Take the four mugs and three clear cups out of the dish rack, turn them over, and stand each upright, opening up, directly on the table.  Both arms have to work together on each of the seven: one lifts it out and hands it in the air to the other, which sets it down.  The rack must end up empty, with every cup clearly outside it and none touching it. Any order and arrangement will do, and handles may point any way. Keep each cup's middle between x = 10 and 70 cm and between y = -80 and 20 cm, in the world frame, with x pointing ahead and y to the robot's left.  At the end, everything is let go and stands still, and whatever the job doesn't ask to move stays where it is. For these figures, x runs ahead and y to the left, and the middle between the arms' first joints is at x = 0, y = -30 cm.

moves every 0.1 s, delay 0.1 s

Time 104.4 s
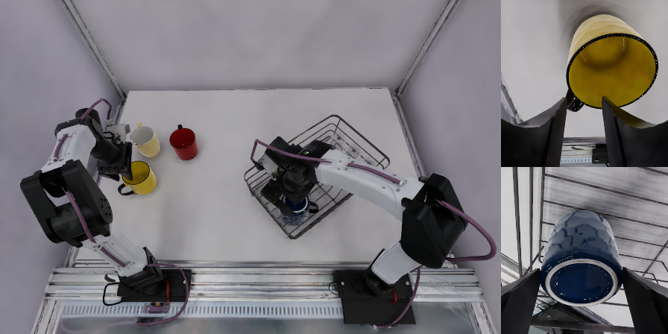C559 R523691333485598512565500576086 L394691357503598520600497500036

L488471531516500507500
L488472532516500507500
L488473532516500507500
L488473532516500507500
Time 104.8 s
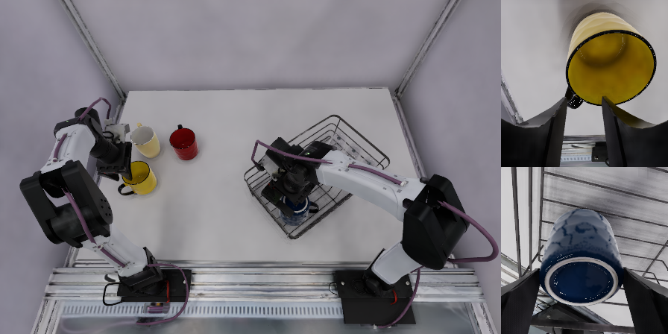C559 R524691333485598512565500576086 L394690357502598520600497500036

L488475530515500506500
L491483525513500505500
L494492518509500503500
L497499511505501502500
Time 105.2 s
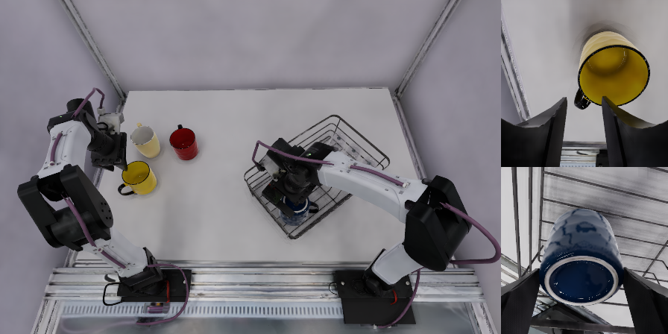C559 R524691333484598513565500576086 L391683363498595531600502500036

L499502506
L500503503
L500504500
L501504498
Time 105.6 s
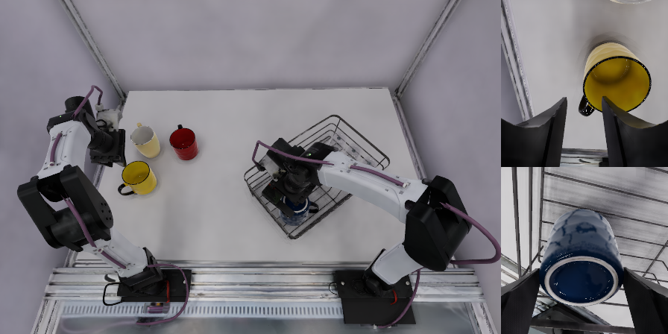C559 R524691333484598513565500576086 L390682365496594535600504501036

L502504497
L502504497
L502504497
L502504497
L502504497
L501503497
L501502498
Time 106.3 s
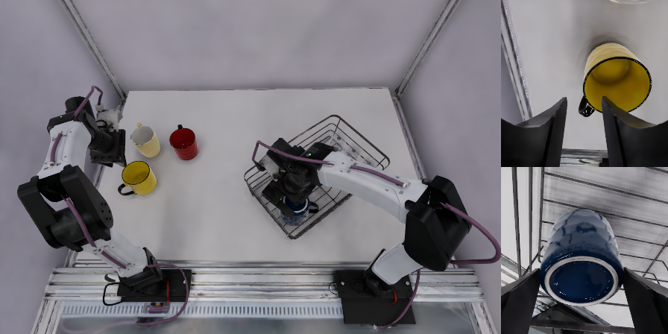C559 R524691333484598513565500576086 L390683365496594535600504501036

L501502499
L501502499
L501502499
L501501499
L501501499
R500500500500500500460 L504500498500499498500
R500500500500500500460 L507498498500499496500
R500500500500500500460 L516495496502498492500
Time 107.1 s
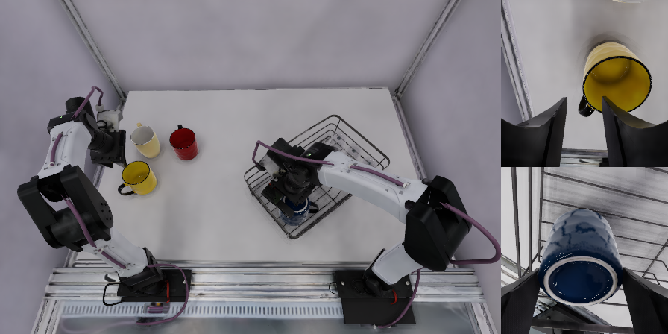C559 R524691333484598513565500576085 L390683365497594534600503500036

R500501500500500500460 L524490495503498489500
R500497500500500500460 L534484492505496484505
R500494500 L542477491507496480505
R499484500 L548473490508496477507
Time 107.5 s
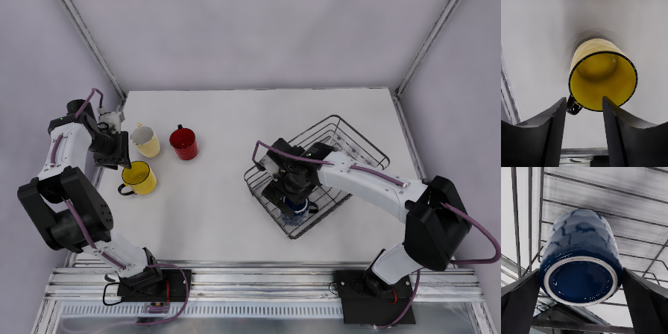C559 R524691333484598513565500576085 L395683363505594535600494502039

R499473500 L552473491508496475500
R500458501499501502490 L552476491507497475505
R499447503499501505490 L551479491506497475500
R500452502499501505490 L542482494504498480500
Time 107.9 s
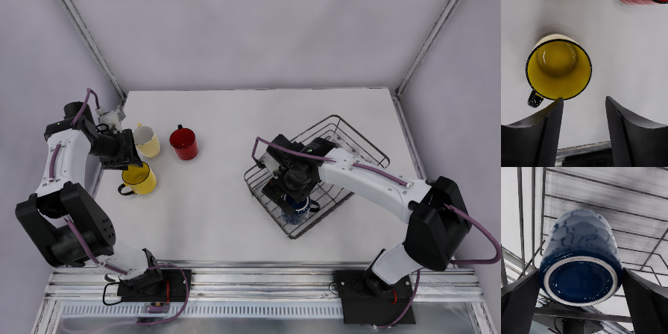C559 R523686333485598513565501576085 L407677360521588542597475504045

R503451499496503508490 L541481494504498479500
R504450497494504511490 L542480494504498478500
R503457496494504511490 L536483494504499481500
R499459497493505516490 L539480494504499480506
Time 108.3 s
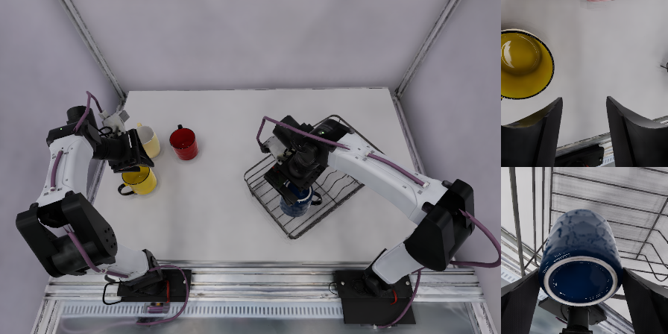C559 R524674336479597511569507572085 L417675358535583544591458506046

R495463495492506520490 L542478495505500478506
R490465497490508524490 L547478494505500475507
R485465500490509527490 L549477494506501474500
R480466500490508529490 L549476496506501474505
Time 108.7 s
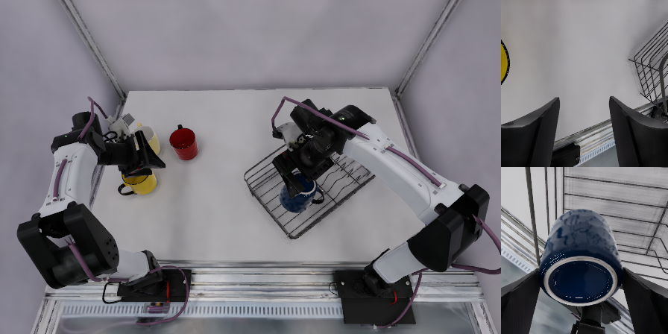C559 R525668336466594506573523564085 L427672354549575545582443506053

R477466500490508530490 L548475497506501473500
R476466502491508531490 L548475498505502473500
R475466503492509532490 L547475498505502472500
R475469502491509533490 L548476498505503472500
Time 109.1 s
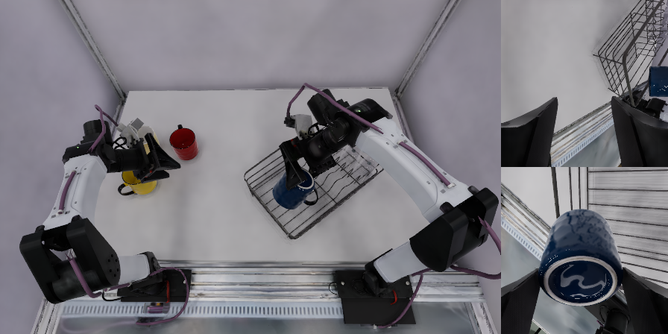C559 R523662338447585502574544551085 L440670351564562546567426505056

R476471502491509533490 L547476497505503472500
R475470503491508534490 L547475497505504473500
R475469505492508534490 L546473498505504473500
R475468506493508535490 L544473498504505474500
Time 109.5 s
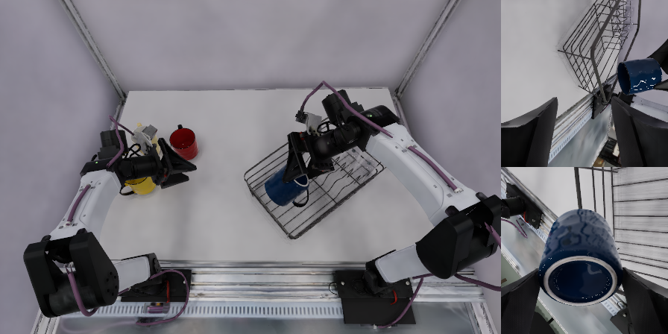C559 R520660339430571503567565535085 L453669348577546544548413505056

R475467506493508535490 L543473498504505474500
R476466507494508535490 L540472498504506475500
R477465508494507535490 L539472497505506476500
R478464510495507536490 L537470497505506478500
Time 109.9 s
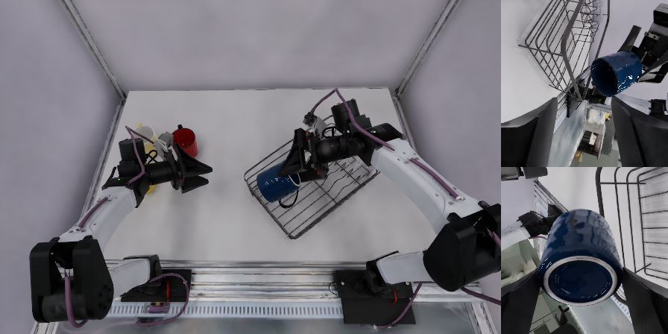C559 R516660340416554508554582518085 L466668346587529540528404507056

R480464510496506535490 L535472498506505480500
R484464508500503528490 L525475500505504485500
R486461507502502526490 L521477501505502487500
R488460506505501524490 L518479503506500490500
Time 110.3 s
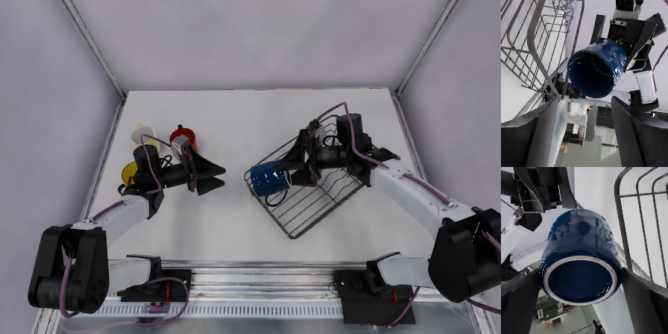C559 R512660342408535515536593501085 L475666344593515534513401507056

R490465504504501522490 L518484503505500491500
R492468502505500519490 L515487503504499493500
R492468501506499518490 L512488505504498494500
R492470500506499517490 L510488504504497495500
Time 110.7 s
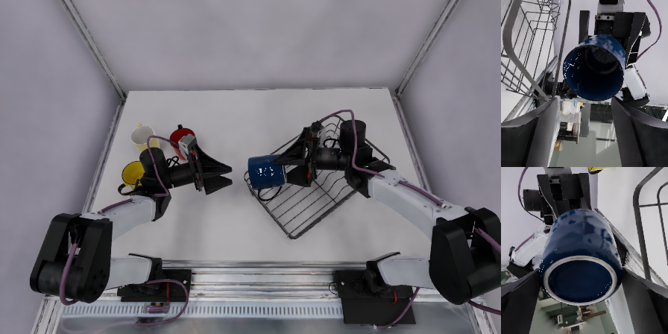C559 R510658344405522521521598495085 L480664343594508532506400506056

R492473499506499516490 L511490504504498495500
R493475500505499515490 L510492504503498496500
R493477500505500514490 L509492504503498496500
R493479500505500512490 L508492504503498496500
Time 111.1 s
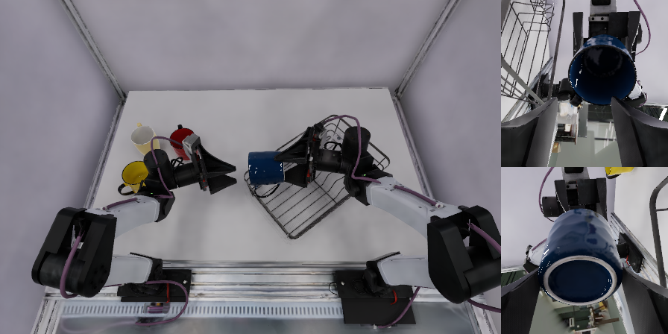C559 R509655345404511524510599492085 L483663343594505532504400505056

R494480500506499510490 L506492504503498497500
R495480502508499507490 L504493504503498497500
R496482502508499505490 L502493503503498498500
R496484501508499504490 L502493503503498498500
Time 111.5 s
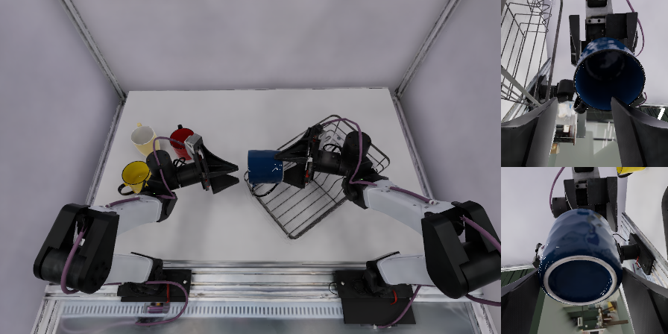C559 R509654345403506524504599490085 L485662343594504533502400505056

R496486501507499504490 L502494502503498498500
R497487501507499503490 L502494502503498498500
R498489502506500502490 L502495502
R499491502505500502490 L501496502
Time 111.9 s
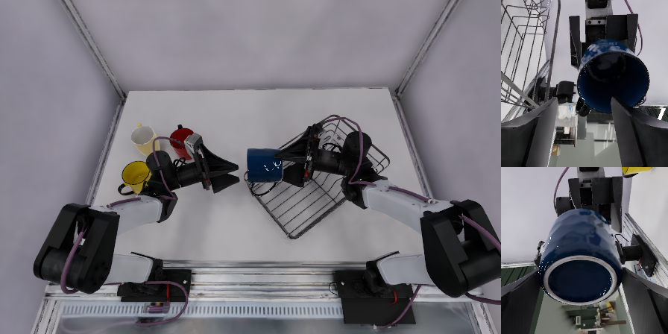C559 R508652344403503524501600493085 L485662343594502534501400503056

R499493502504500501490 L500498502
R499494502
R499496502
hold
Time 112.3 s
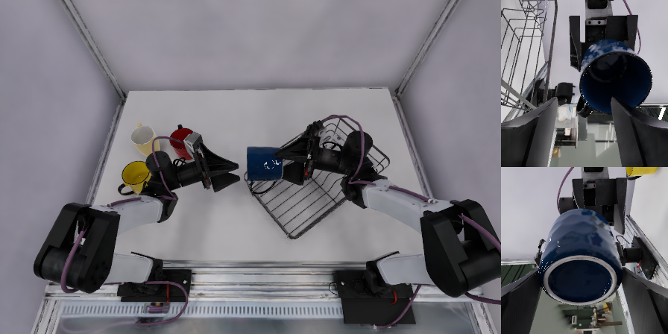C559 R508650345403501524500600497085 L485661344594501534500400502056

hold
R500502500
R500502500
R500502500
R500502500
R500502500
R500502500
R500502499
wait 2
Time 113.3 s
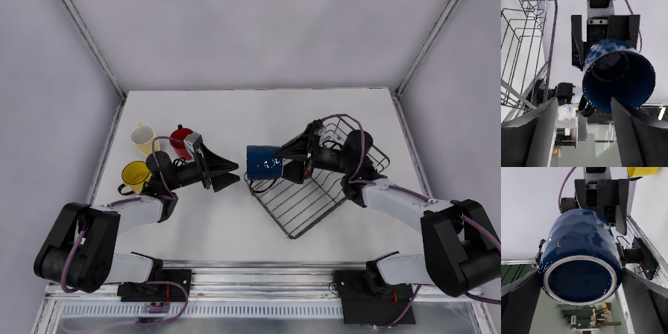C559 R508650345403501524500600497085 L485661344594501534500400502056

hold
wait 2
L502500500
L505501500
L510501501
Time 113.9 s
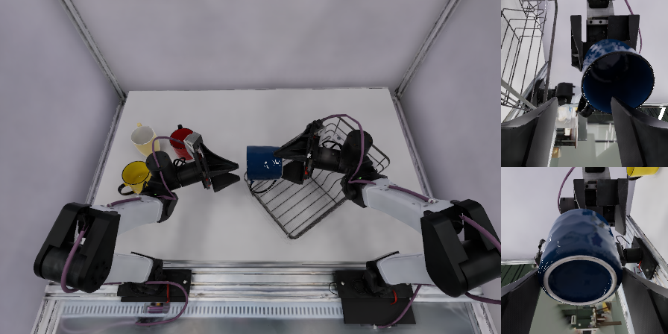C559 R508650345403501524500600497085 L485661344594501534500400502056

L516500501
L522499501
L525495503
L524493505
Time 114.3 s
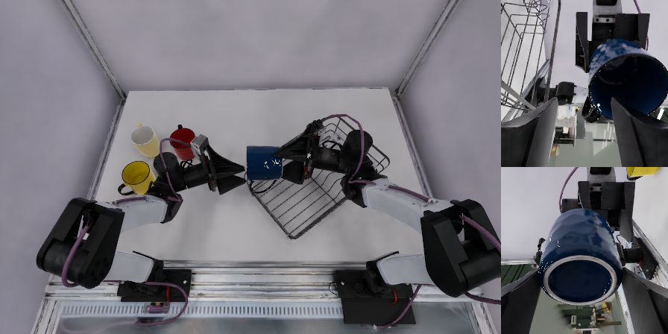C559 R508650345403501524500600497085 L490663343594503533501400505056

L522491506503498499500
L515491506503498499500
L511491505503498499500
L506492505503498499460
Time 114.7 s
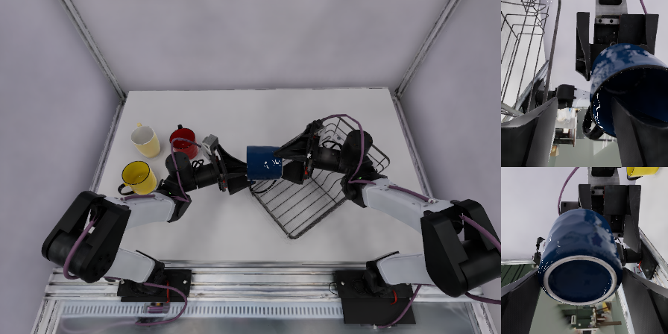C559 R508650345403501524500600497085 L496663343594504533502400505056

L504493504503499499460
L503493504502500499460
L503493503502500499482
L503495502502500500488
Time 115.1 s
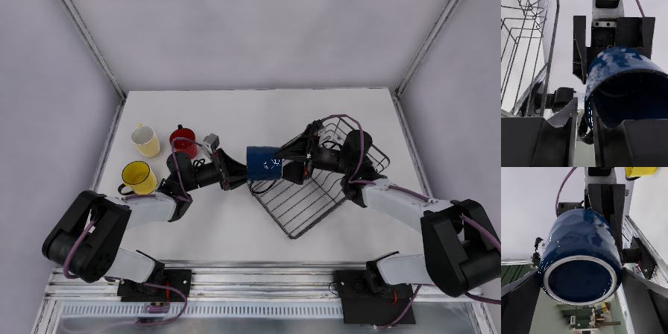C559 R508651345403502524501600497085 L497662344594503534501400504010

R500497500 L502496501502500500495
R500497500 L502496501502500500495
R500497500 L502496501502500500495
R500497500499500501514 L502496501
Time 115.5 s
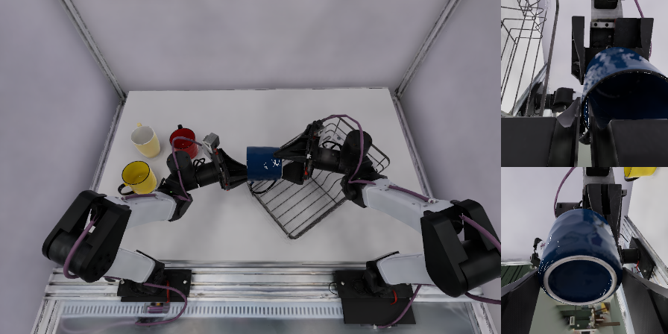C559 R508651345403502524501600498085 L497662344594503534501400505006

R500498500 L502496500
R501498499 L496497500
R503499499 L490498500502500501496
R508501502500500498500 L478499501501500505496
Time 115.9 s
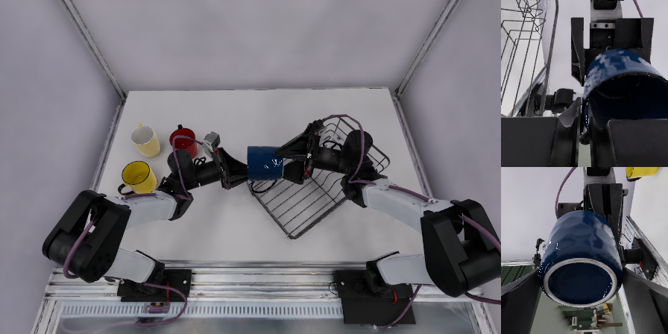C559 R508650345403501524500600496086 L497662344594503534502400503006

R513502504501501496500 L467501503501499508496
R520505511500503491500 L456503507500497514496
R527508519500506486500 L452505508500496518496
R530516525498507479494 L455504506500498521496
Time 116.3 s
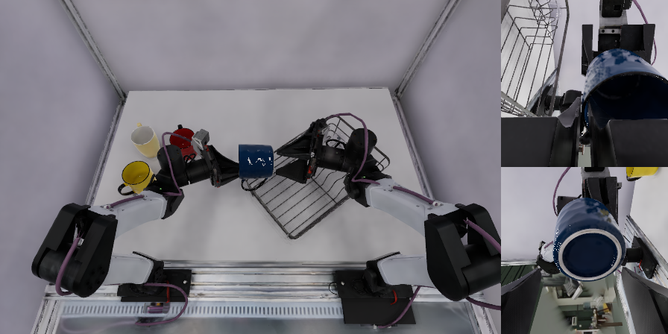C559 R511648346403502526501600498087 L489663347591511539511401503006

R531527526494507474494 L457502502501500523496
R533537524490507470492 L458505500500501524496
R535542521488507468500 L458510497498501525496
R536548520486507467495 L459512496497501526496
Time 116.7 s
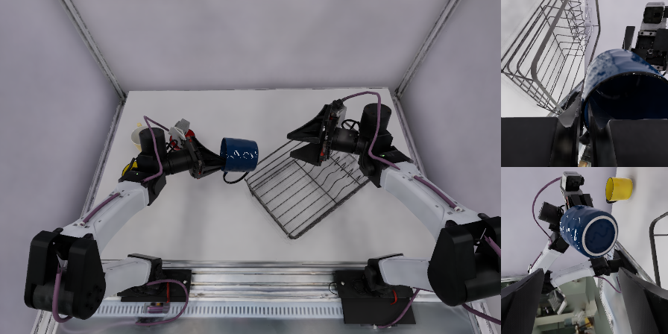C559 R519645356408517535519598502079 L476663353584532545535406501006

R537552517485506466500 L458513497498500526496
R538552515484505466495 L458513499498500526496
R540549512485504466500 L457517501497499526496
R541547511485503465494 L457520502495499526496
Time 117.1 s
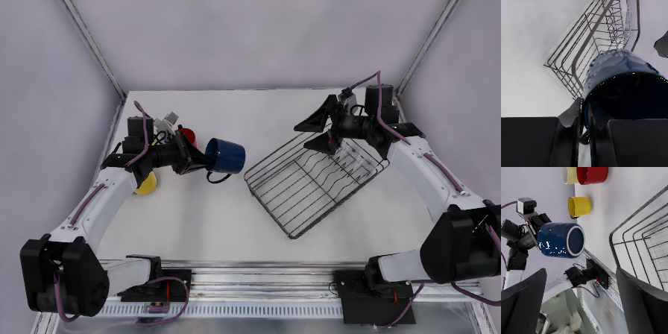C559 R527650366419542541543590494074 L464665355571553546559420501006

R541545509486503465500 L457520503495499526496
R542544508485502465495 L457519504495500526496
R543543506485501466500 L457518505496500525496
R544542506484500466495 L457519506496500525496
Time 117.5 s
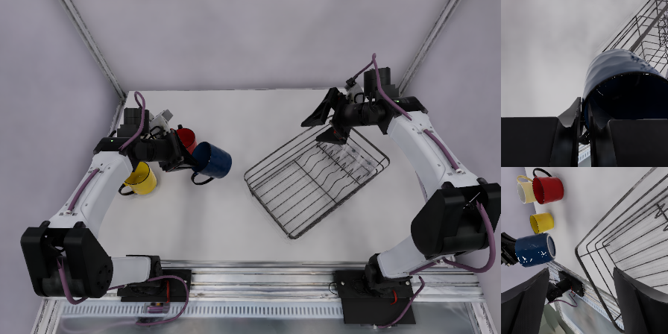C559 R535656374436564542566574487068 L452671357552573544580440503006

R545542505484500466500 L457520506496500525496
R546541503483499466500 L456521507495501525496
R546540501482498466500 L455521509495501525496
R545538500481497466500 L454522509495501525496
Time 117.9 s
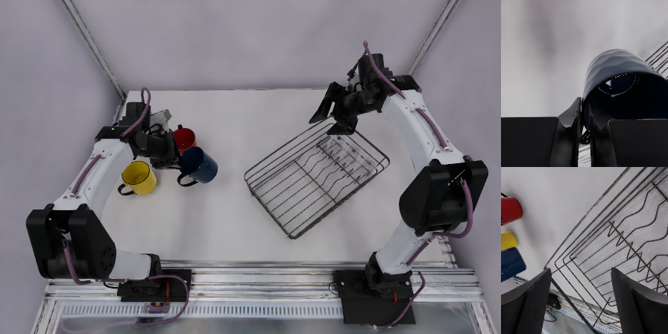C559 R544663383457581541582553480064 L441678360531586540594465502006

R545537499481496466500 L454523509495501525496
R545537498479496466500 L458526508495500523496
R544535495479495467500 L463527507496500520496
R535529488480494473500 L473519505498499514496
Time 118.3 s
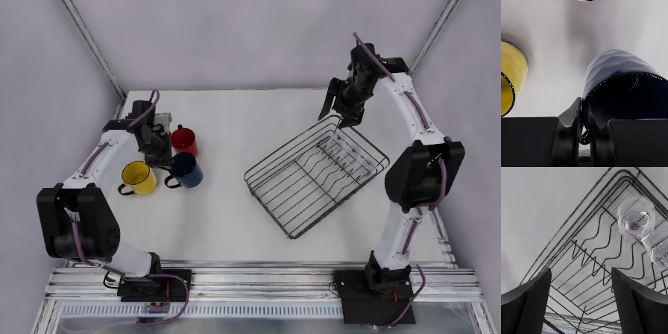C559 R554669392481591536592529475064 L430686362510594533600490499006

R532530482480494476500 L481518505500498509496
R530527479481494478500 L488519503501498506496
R528525482482494480500 L491523501501498504496
R523523481483495483500 L493522498499497502496
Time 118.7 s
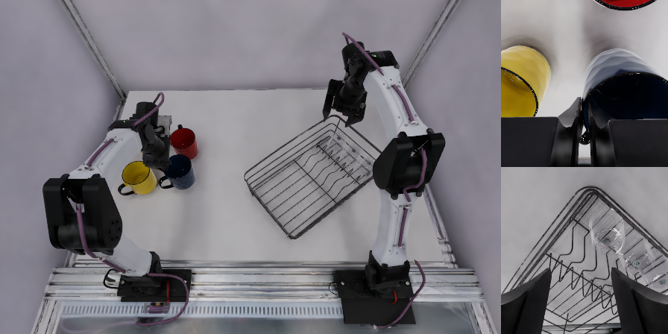C559 R560674395497596529596510475064 L425690365499594533600502498006

R520523479484495486500 L496518497
R517522477484495487500 L498513499
R516521478485495488500 L499512498501497499496
R515523478485495489500 L499513496
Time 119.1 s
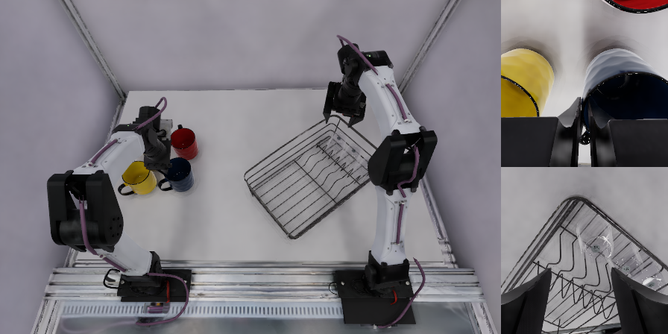C559 R563677396505596527597502474064 L424694365496594533600505498006

R514523479485495490500 L499513496
R514523478485495490500 L500512496499498498496
R513525478486495491500 L500511496499498498496
R512524478486496491500 L500510496499498498496
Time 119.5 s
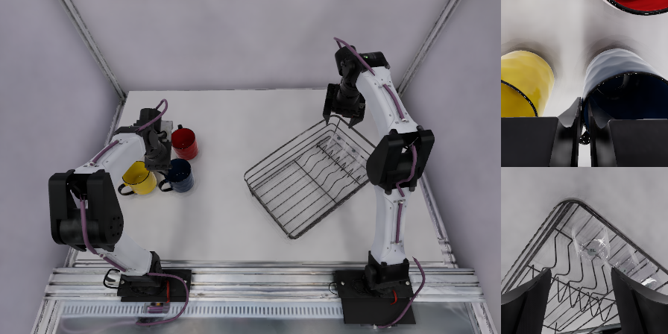C559 R563678396509596526597498475064 L423696365495594533600506499006

R511522478486496492500 L500509495499498498496
R511515480488496493500 L500508495499498498496
R511514481488496494500 L501508494499498498496
R511514480488496494500 L501508494499498498496
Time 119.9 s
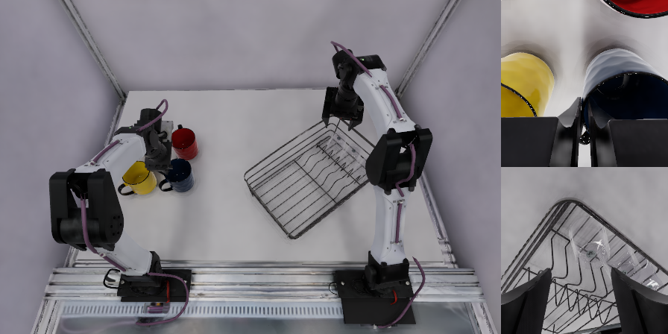C559 R564681396511596524597496475064 L423696365495594534600506498006

R511514479487496494500 L501507494499498498496
R511514479487496494500 L500507493498498498496
R509512481489497496500 L500507492498498498496
R506507485491498497500 L500506492498498498496
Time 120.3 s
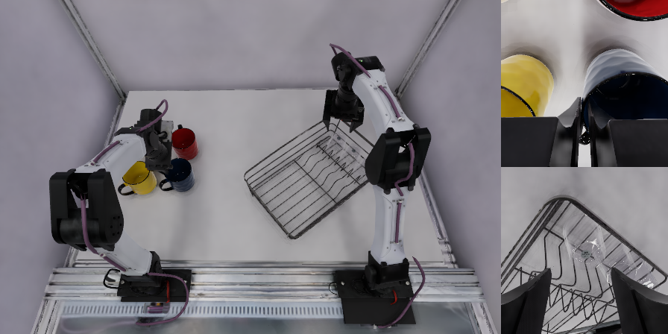C559 R565683394514597520597491478064 L423697366495594535600506498006

R504502489495499499500 L500506492497498498496
R501498495 L500506492497498498496
R500497500 L500506492497498498496
R499497501 L501506492497498498496
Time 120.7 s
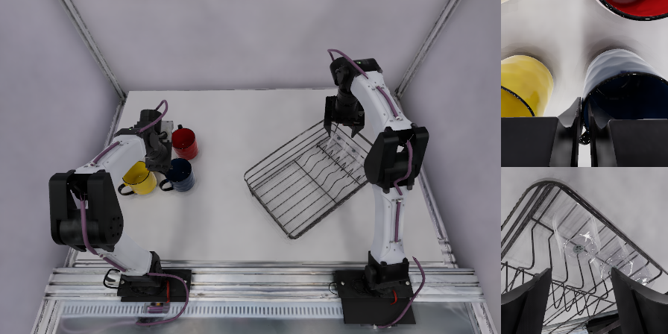C559 R566685390515598513597487480064 L424697366496593535600505499006

R499497502 L501506493497499499496
R499497502 L500505493497499499496
R499497502 L500505493496500500496
R499497502 L500505493496500500496
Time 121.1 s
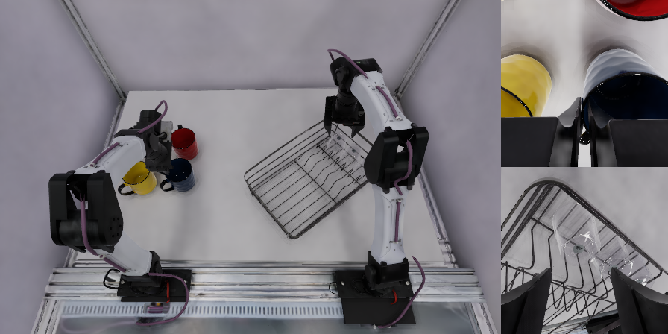C559 R566685390515598513597487480064 L424697366496593536600504500006

R499497501 L500505493496500500496
R499497501 L500505493496500500496
R499497501 L500505493496500500496
R499497501 L500505493497500500496
R499497501 L500505493497500500496
R499497501 L500505493497500500496
R499497501 L500505493497500500496
R500497501 L500505493497500500496
R499498501 L500505493497500500496
L500505493497500500496
L500504493497500500496
R500502501 L500504495497500500532
R500505502 L500503496498500500532
R501513503 L500501498499500500527
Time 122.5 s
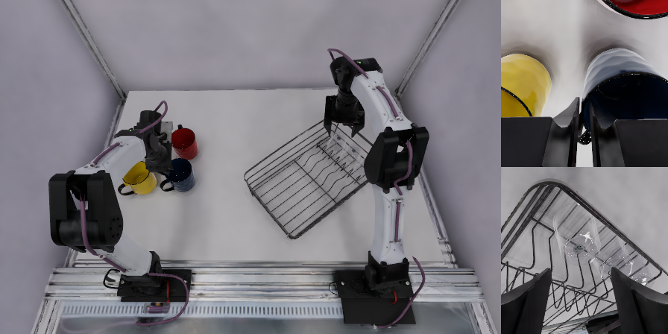C559 R566685391515598514597488480064 L424698365496594534600504500022

R501521504 L500493506
R501528503 L500486509504500500500
R501529503 L500482510504500500500
R501522504 L500472510504500500500
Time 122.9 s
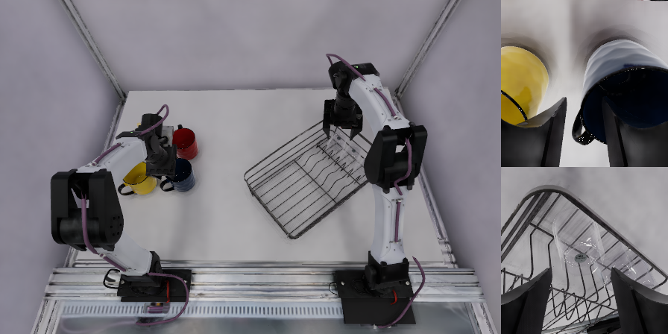C559 R566690390515598512597487481064 L424700362496595531600504500037

R501515505 L500464512505500500500
R501508505 L500460515506500500500
R501504503 L500461514507500500500
R502503501 L500463511506500500500
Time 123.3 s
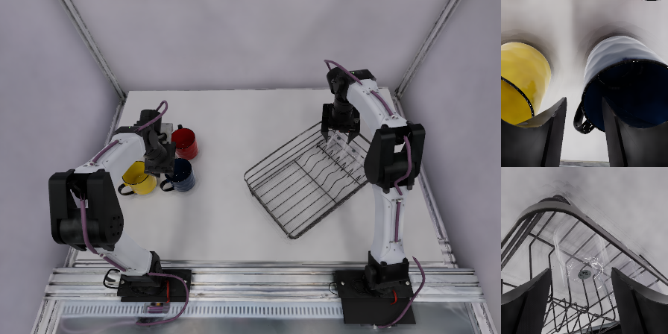C559 R566694392515598513597488480064 L424696363496596529600504499037

R502503499 L500465509506500500500
R502502499 L500465510507500500500
R502502499 L500466511508500500500
R502501499 L500467511508500500500
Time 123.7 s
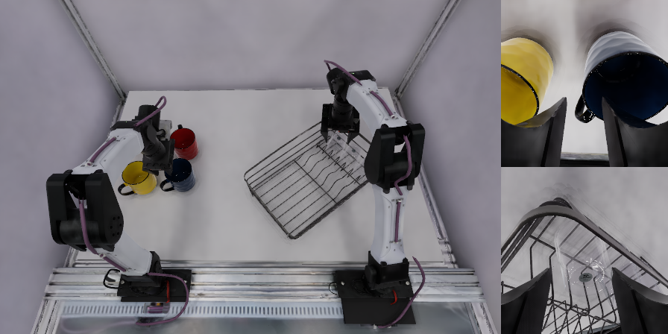C559 R566695392515598514597488480064 L424692362496596528600504499037

L500467512508500500500
L500466512509500500500
L500468512509500500500
L500471512509500500500
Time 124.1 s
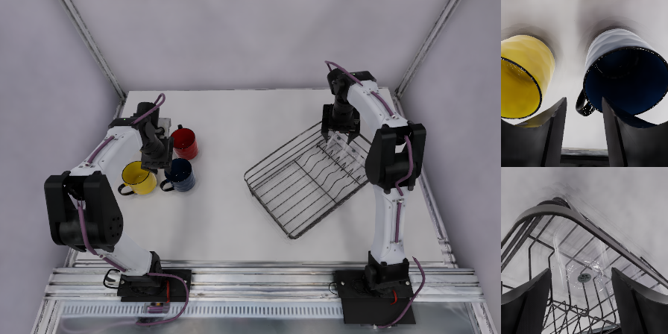C559 R566695392515598514597488480064 L424690362496596527600504499037

L500473512509500500500
L500475513509500500500
L500475513509500500500
L500475513509500500500
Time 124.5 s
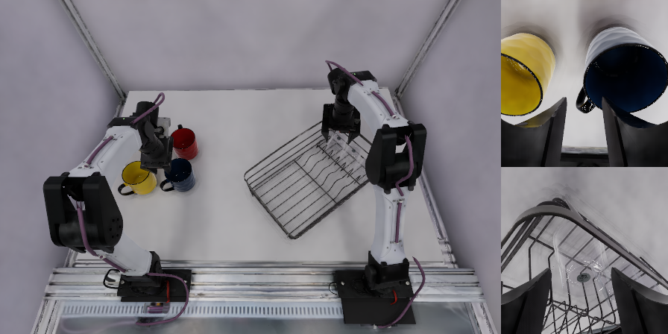C559 R566695392515598515597488480064 L424689362496596527600504499037

L500477512508500500500
L500485508505500500500
L500495503
L500503499
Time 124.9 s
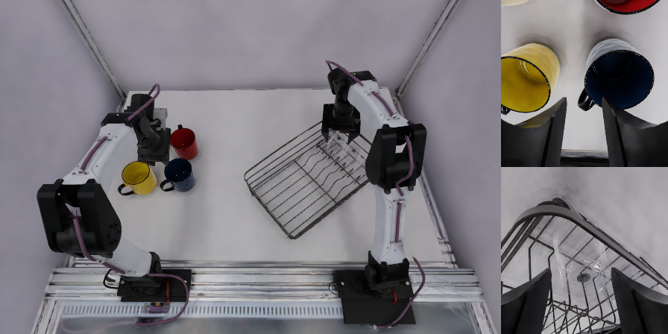C559 R566695392515598515597488480064 L424682366496593536600504500037

L500504498
L500504499
L500504500
L500504500
L500504500
L500504500
L500504500
L500503500
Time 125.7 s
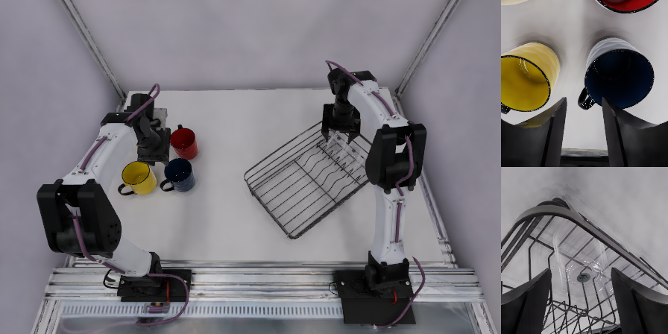C559 R566695392515598515597488480064 L424682365496594535600504500037

L500502500
hold
hold
hold
R500501500500500500460 L502499499501499498500
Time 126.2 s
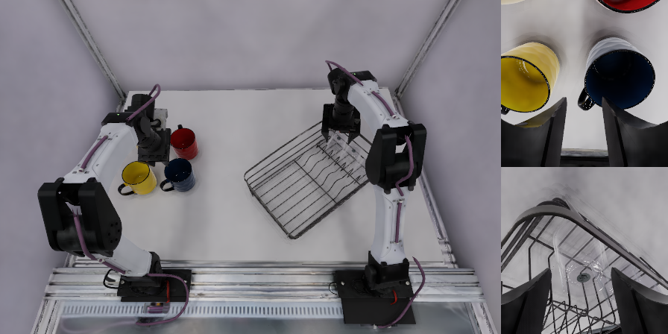C559 R566695392515598515597488480064 L424683365496594534600504500037

R500501500500500500460 L505497498502499495500
R500501500500500500460 L512492495503498489500
R500501500500500500460 L519486493505497484500
R500498500500500500460 L525480489506496478505
